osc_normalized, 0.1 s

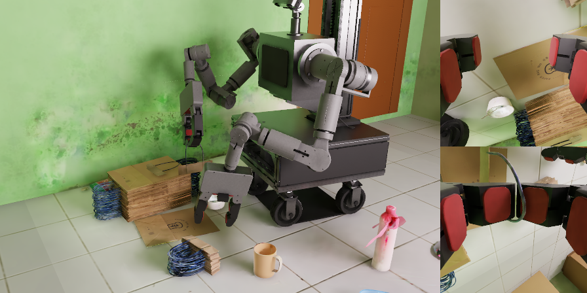R 435 -53 326, 12 57 -81, -11 82 56, 1. L 433 205 117, 7 -40 -91, 95 -26 19, 106. Camera 933 1683 994, -32 -89 -34, -94 34 0

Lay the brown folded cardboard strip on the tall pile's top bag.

[0.000, 0.000, 0.000, 0.000, 0.000, 0.000, 1.00, 0.039, 0.079, 0.008, 0.045, 0.011, 0.104, -1.00]
